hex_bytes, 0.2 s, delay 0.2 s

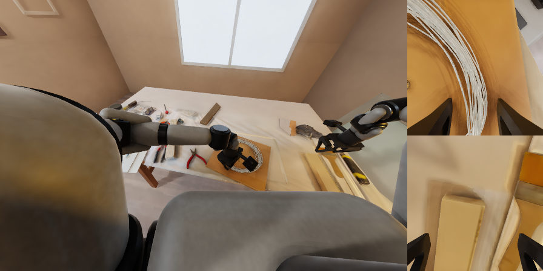R 574 424 320, 0 99 16, 100 0 -1, 77. L 124 478 272, 11 99 -10, -69 1 -72, 40. Base. Camera 502, 0 72 70, 100 -1 0

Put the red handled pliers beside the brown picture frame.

80080080080080080025D7928206B97F778E8631DB800800800
